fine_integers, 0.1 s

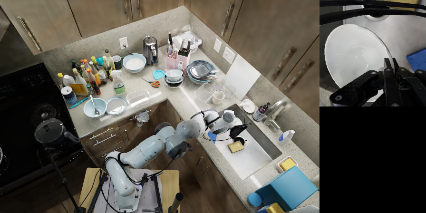R 426 -749 200, 26 -32 -91, -54 73 -41, 5. Camera -315 -212 1604, 55 0 -83, 1 -100 1
42595,-74946,20005,-9271,27810,-5895,474

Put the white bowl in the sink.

43950,-76591,17316,-9378,27677,-6536,0
